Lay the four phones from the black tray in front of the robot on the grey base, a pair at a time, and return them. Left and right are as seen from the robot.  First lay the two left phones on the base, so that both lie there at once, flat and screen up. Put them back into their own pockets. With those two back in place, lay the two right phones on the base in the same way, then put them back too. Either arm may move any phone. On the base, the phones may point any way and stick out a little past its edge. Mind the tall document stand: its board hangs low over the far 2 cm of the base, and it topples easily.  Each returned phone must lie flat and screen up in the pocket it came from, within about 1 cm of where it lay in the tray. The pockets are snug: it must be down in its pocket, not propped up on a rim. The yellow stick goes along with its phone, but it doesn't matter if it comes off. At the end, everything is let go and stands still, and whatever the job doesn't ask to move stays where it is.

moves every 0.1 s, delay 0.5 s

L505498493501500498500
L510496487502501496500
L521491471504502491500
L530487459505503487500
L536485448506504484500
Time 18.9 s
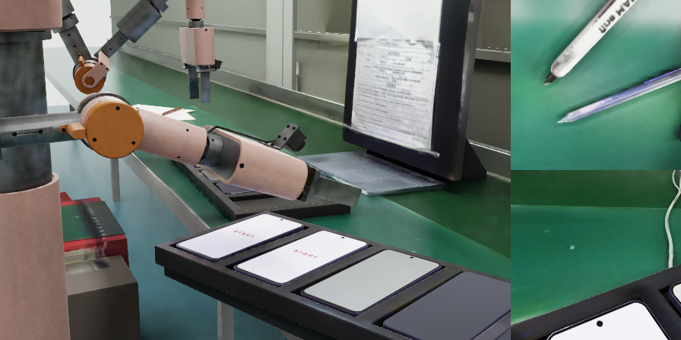C514 R525552446587535534537497407078e388528379 L467552645503600500538498408078e407533628

L539483444507504483500
L538483444506504484500e504502486
L536484448506504485500e505500494
L528487458506504488500
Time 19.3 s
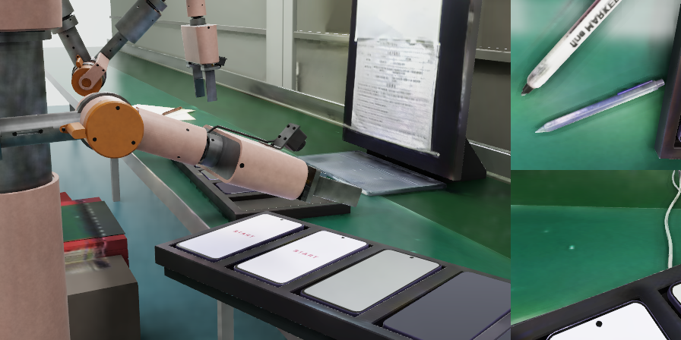C514 R525552446587535534537497407078e388528379 L473550638511599504538499407078e408534624

L523490466505503490500
L516493476503502493500e504497505
L510496484502502496500e504496512
L504498493502502498500
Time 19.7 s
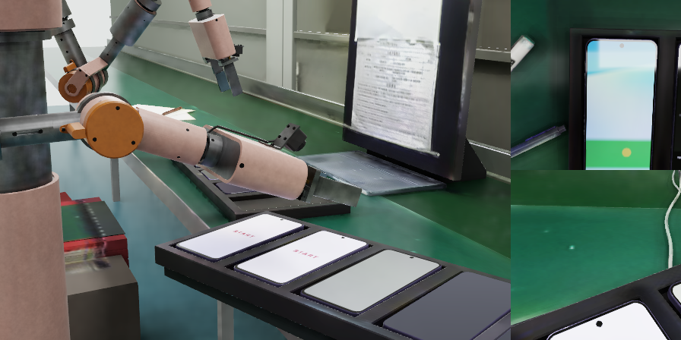C514 R525552446587535534537497407078e388528379 L488543616534593511535499406078e410536615

L502499498
L500499500
hold
hold
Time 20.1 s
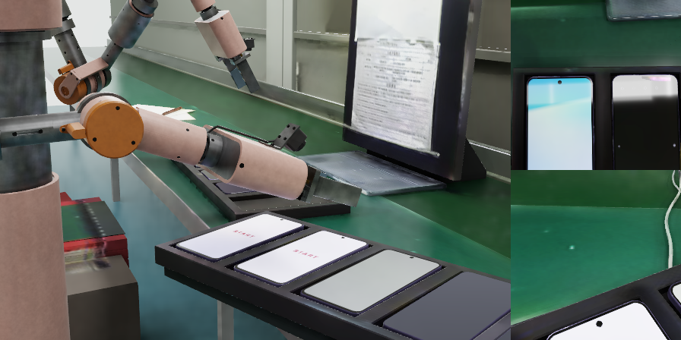C514 R525552446587535534537497407078e388528379 L496540603545588515532499405078e412535614

L497505502
L493510504499500499500
L485521509497500499500
L478529513497500499500e461514521
L474535516497499500500e453515522
L474537516497499500500
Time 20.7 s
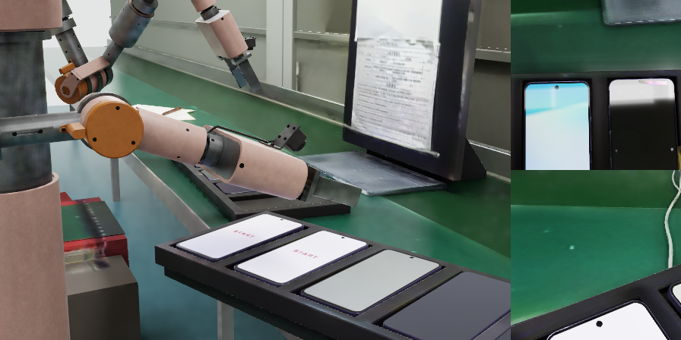C514 R525552446587535534537497407078e388528379 L497540603547587516531500405078e411535616

L478536512497499499500
L483533508497499499500
L491527502
L497522497
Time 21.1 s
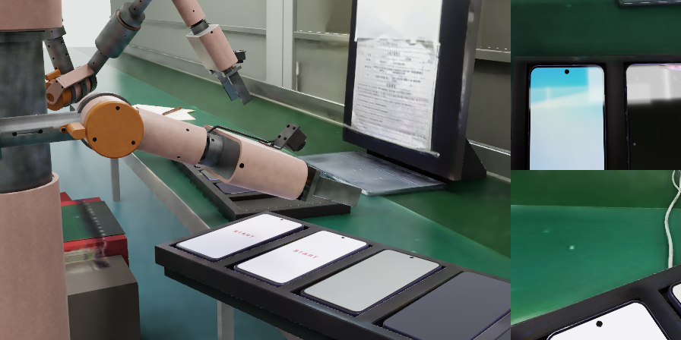C514 R525552446587535534537497407078e388528379 L491548607548587513532496405078e400540620

L500515496
L500510497
L500505498
hold
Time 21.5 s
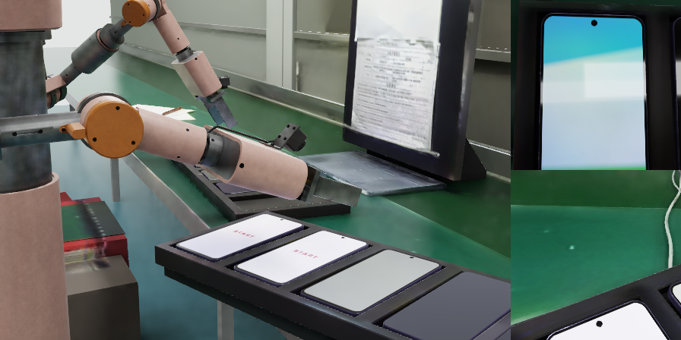C514 R525552446587535534537497407078e388528379 L484562611549587510533492406078e383544624

hold
hold
hold
L500504500
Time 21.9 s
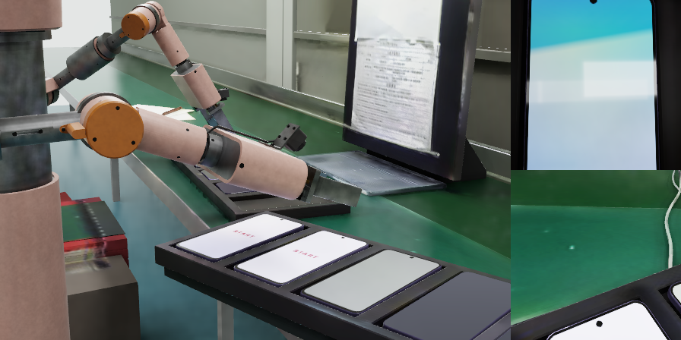C514 R525552446587535534537497407078e388528379 L484567610549587510533492406078e379545623

L500509500
L499510500
L499509500
L500507500
L500506499
L500504498501500501500
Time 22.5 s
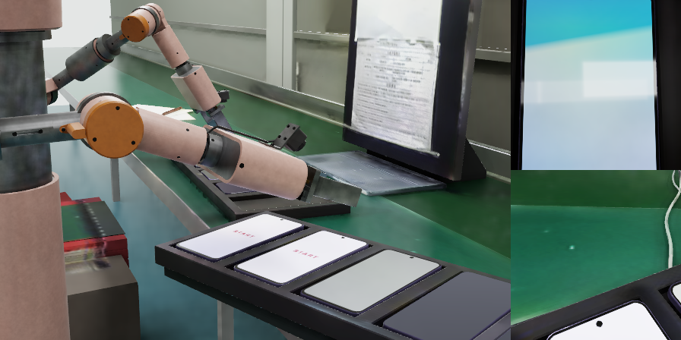C514 R525552446587535534537497407078e388528379 L484569609549586509533491406078e379546623

L501502497502500501500
L501502498505501502500
L500503498507501503500
L500502498505500502500
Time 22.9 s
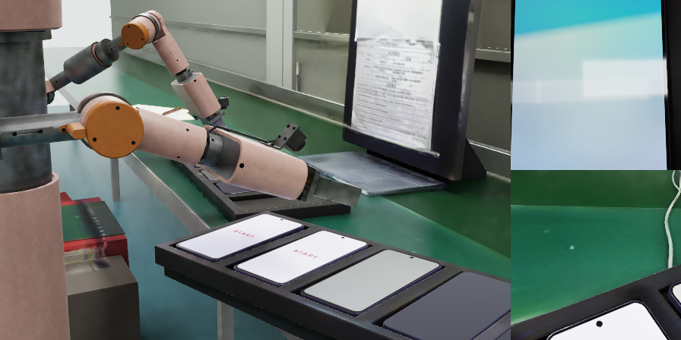C514 R525552446587535534537497407078e388528379 L484572609549586509533492406078e377546623

hold
hold
hold
hold
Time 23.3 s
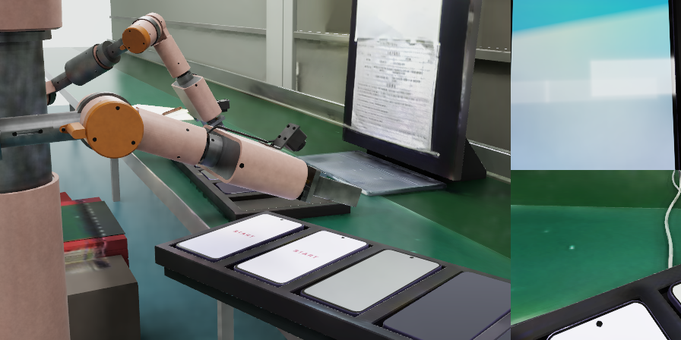C514 R525552446587535534537497407078e388528379 L484573609547587514533498406078e378546622

L500500500500500500480
L500500500500500500480
L500500500500500500484
L500500500500500500484
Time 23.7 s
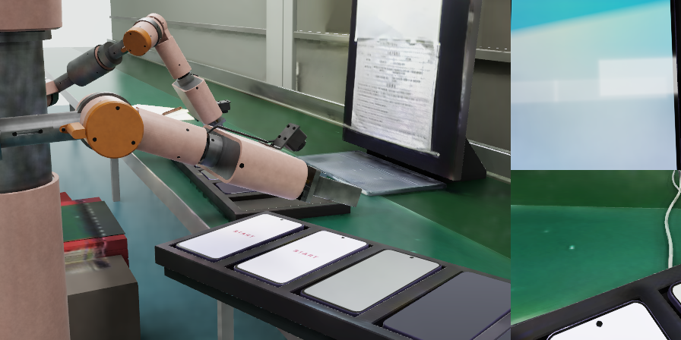C514 R525552446587535534537497407078e388528379 L484573609546587517533501406078e380546621

L500500500500500500484
L500496501
L501493501
L501489501
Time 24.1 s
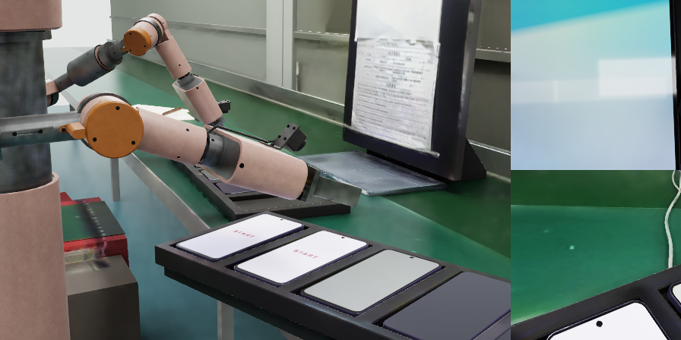C514 R525552446587535534537497407078e388528379 L484574609547587517533501406075e380546621

L501485500
L514478498
L528474496
L550481495500498499490
L564491494
L570496493500498499490
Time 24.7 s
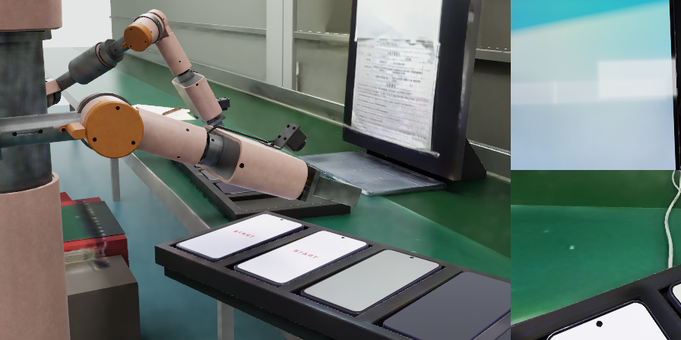C514 R525552446587535534537497407078e388528379 L483571609545588517533501406075e383545621

L570497494499497499490
L566498494e552467499
L561499495500498500490e549464503
L552501497
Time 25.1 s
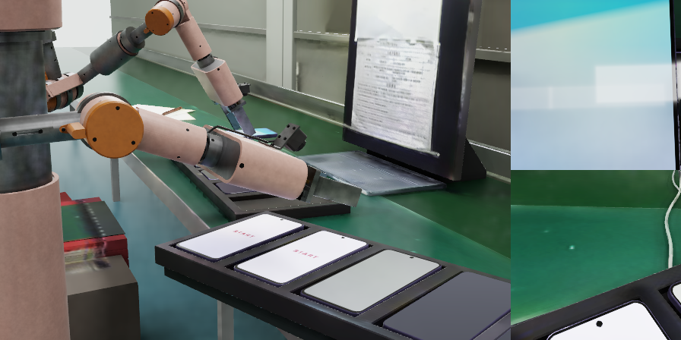C514 R525552446587535534537497407078e388528379 L497564607545587517534501406075e397541619

L546505497
L530513498
L517518500e511487509
L507516501e506490515
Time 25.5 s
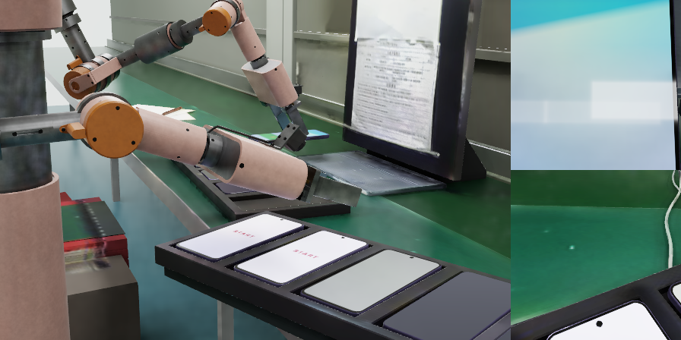C514 R525552446587535534537497407078e388528379 L525564605545588518537499407075e418531615

L503511504
L502505502
hold
hold
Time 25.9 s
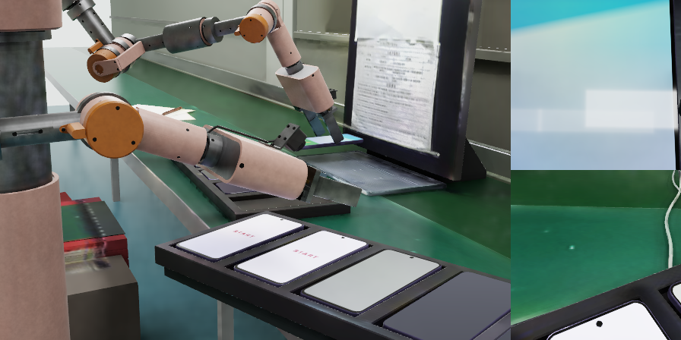C514 R525552446587535534537497407078e388528379 L540568603545587518538499407075e429521613

hold
hold
L500501500
L500503500
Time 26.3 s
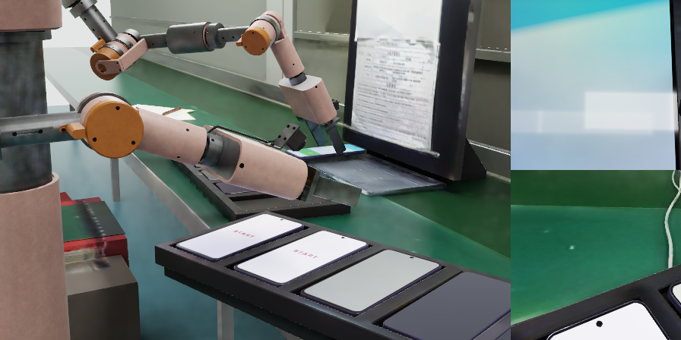C514 R525552446587535534537497407078e388528379 L541573604545588518538500407075e430519616

L500503500
L500503500e503494510
L500502500500500500514e503494511
hold
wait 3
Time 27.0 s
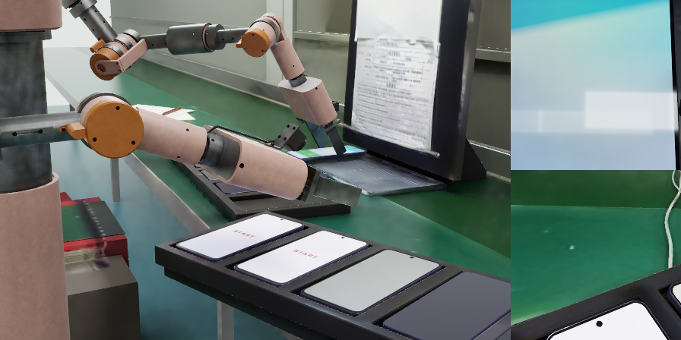C514 R525552446587535534537497407078e388528379 L541573603545587518538500407075e430519617

hold
L500493500
L500486500
L494477498
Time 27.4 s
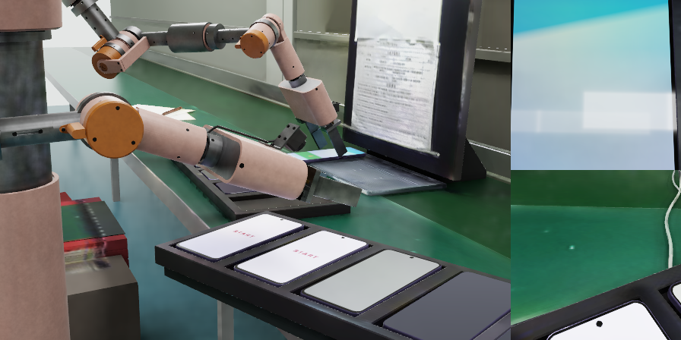C514 R525552446587535534537497407078e388528379 L542574604545587518538500408080e431518619

L487472496499501499500
L465480490498502499500e480513520
L445491485497502499500e466525521
L435499483497502499500
L435501483497502499500
L439502483498502499500
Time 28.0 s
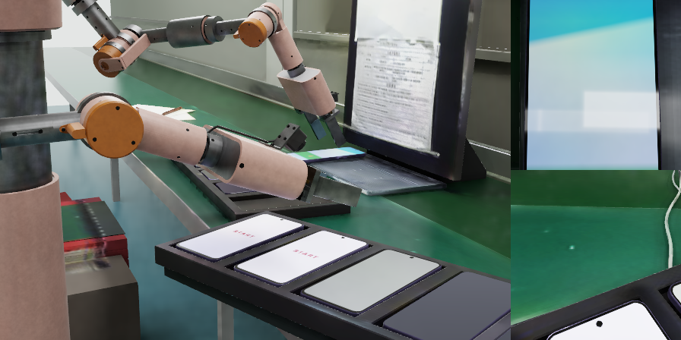C514 R525552446587535534537497407078e388528379 L540566603546587518538500407079e430518621

L443502484498502499500e457530492
L451505485e460529484
L458509485
L474515487
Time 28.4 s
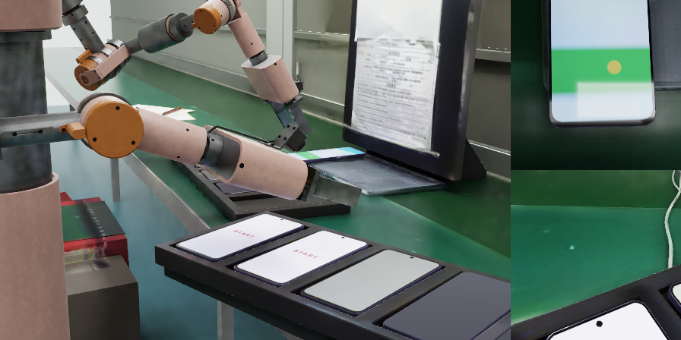C514 R525552446587535534537497407078e388528379 L519562597548587514536495407079e418527627

L488520489
L496517494e484512482
L499512496e487511479
L500506497
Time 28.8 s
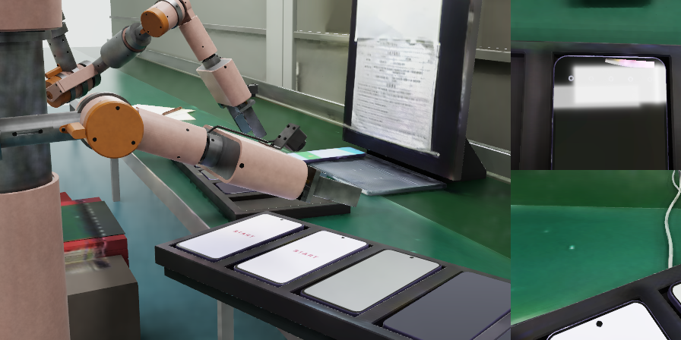C514 R525552446587535534537497407078e388528379 L498563592549586511534493406079e402537625

L500502499
hold
hold
L500504499499501500500
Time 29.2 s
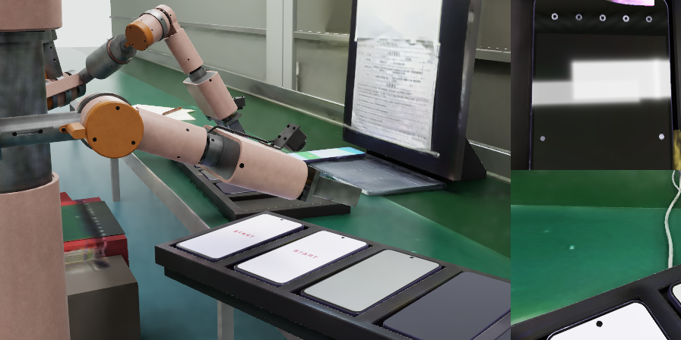C514 R525552446587535534537497407078e388528379 L493569588549586511533493406079e395542621

L501507498
L501507498
L501506499e495504491
L500504498501501501500e497504488
L500502496
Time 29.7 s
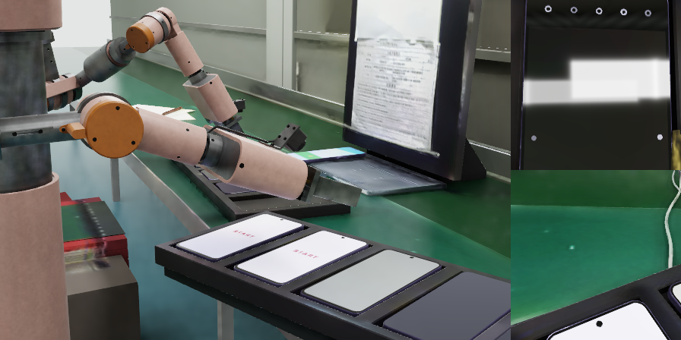C514 R525552446587535534537497407078e388528379 L493570587549586511534492406079e394543619

L501502497504500501500
L500503499508500502500
L500502499505500502500
Le501501494
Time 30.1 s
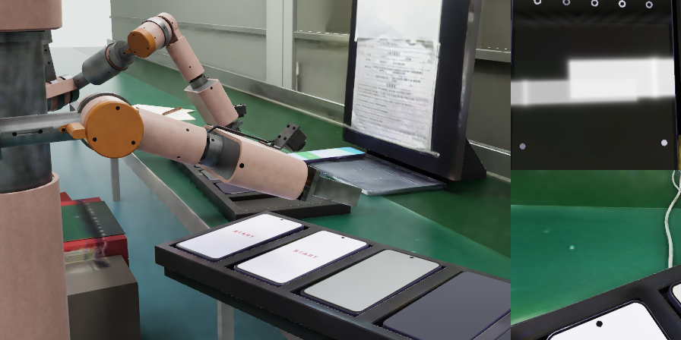C514 R525552446587535534537497407078e388528379 L493573587549587510532493406079e393544618

Le499501495
hold
hold
hold
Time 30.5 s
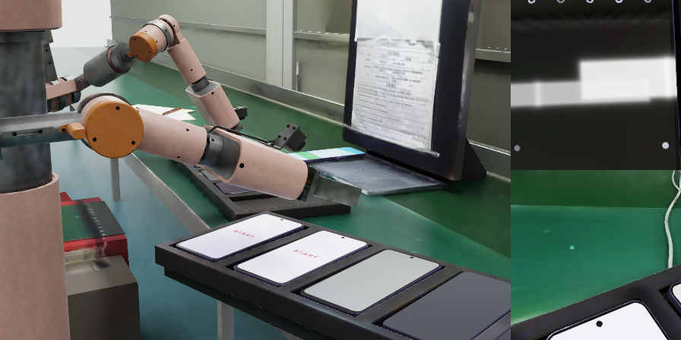C514 R525552446587535534537497407078e388528379 L493573587547587516532500405079e394544615

L500500500500500500479
L500500500500500500479
L500500500500500500484
L500500500500500500484
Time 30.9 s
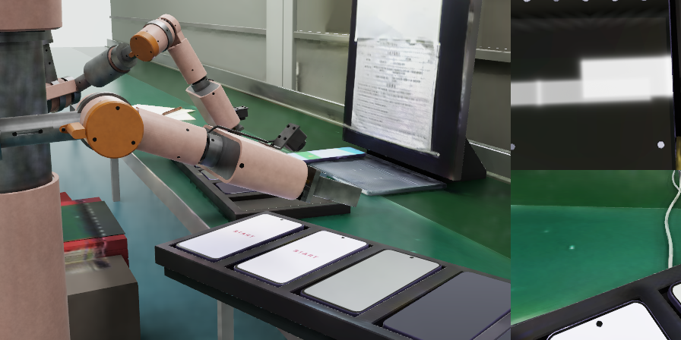C514 R525552446587535534537497407078e388528379 L493574586547587516532500405079e395544613

L500500500500500500484
L501497499
L502493498
L501488499
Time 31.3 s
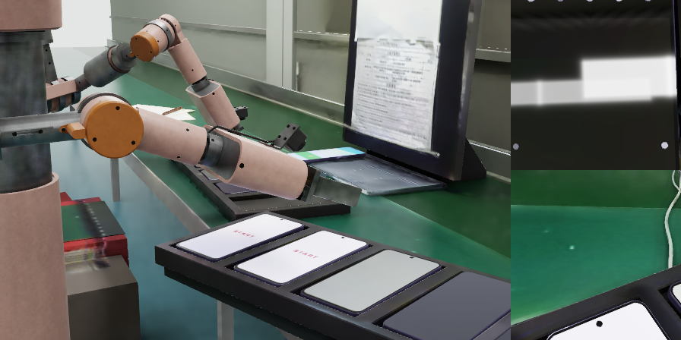C514 R525552446587535534537497407078e388528379 L493574586547587516533500405075e395544613

L501485500
L515479499
L529475498500499499490
L550481497500498499490
L564492495500498500490
L570496494500497500490
L570497495e554459496
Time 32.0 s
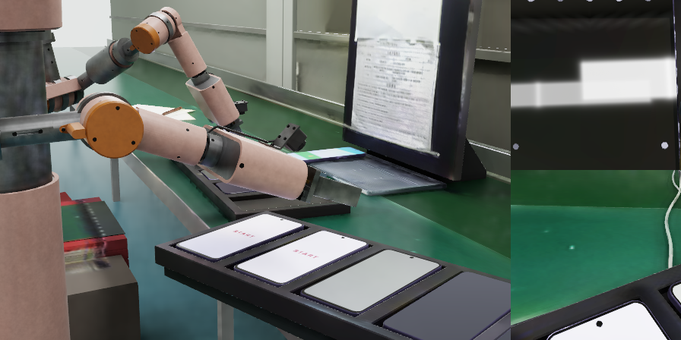C514 R525552446587535534537497407078e388528379 L494570586546588516533501405075e398542612

L567497495500498499490e552455501
L563497498
L554501497501499500490
L546505497
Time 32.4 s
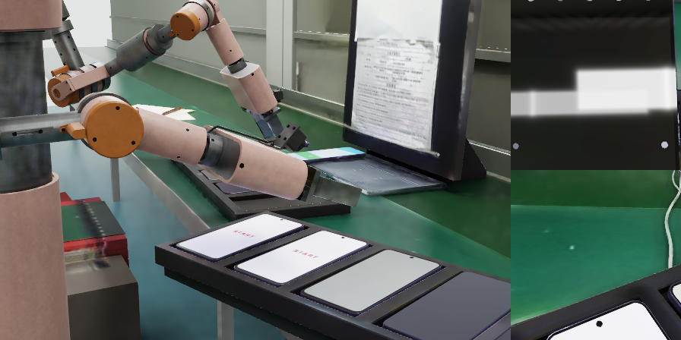C514 R525552446587535534537497407078e388528379 L514565584545587517535500406075e415534607

L530512498e523469497
L517517501
L508516503
L504511502
